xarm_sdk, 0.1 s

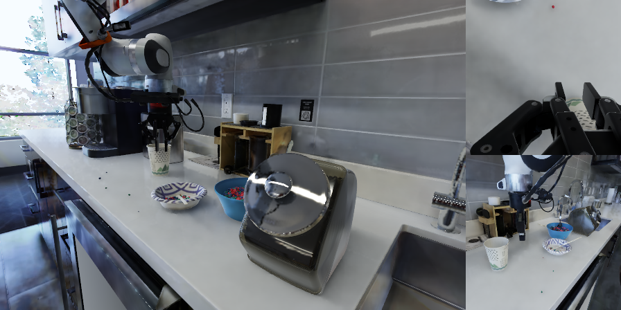R 571 136 122, -2 -3 -100, -53 85 -1, 27. Camera -6 -442 280, 86 46 -22, 48 -88 3
arm.set_servo_cartesian([571.3, 135.7, 121.7, -179.2, -1.8, -148.1])
arm.set_gripper_position(255)

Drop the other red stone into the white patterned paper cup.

arm.set_servo_cartesian([538.5, 113.3, 102.9, -179.9, -0.1, -133.6])
arm.set_gripper_position(258)
